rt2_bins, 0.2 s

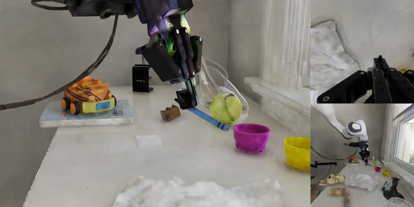R 525 -3 103, 17 -26 -95, 83 56 -1, 6. Camera 274 -458 220, 40 89 -23, 91 -41 0

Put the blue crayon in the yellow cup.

0 149 123 135 141 136 135 255
